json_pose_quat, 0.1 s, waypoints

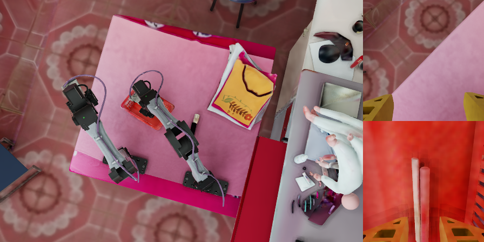R 260 138 26, 1 5 -100, 95 -31 -1, 21. L 179 390 286, 36 40 -85, 75 -66 0, 54. Camera -100 -104 1957, 18 5 -98, 27 -96 0
{"right": {"position": [0.260, 0.138, 0.026], "rotation": [0.019, -0.808, -0.589, -0.019], "gripper": 0.021}, "left": {"position": [0.179, 0.390, 0.286], "rotation": [0.113, -0.876, -0.394, -0.254], "gripper": 0.054}}

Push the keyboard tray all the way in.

{"right": {"position": [0.246, 0.119, 0.078], "rotation": [0.004, -0.810, -0.585, 0.026], "gripper": 0.022}, "left": {"rotation": [0.111, -0.876, -0.395, -0.255], "gripper": 0.055}}
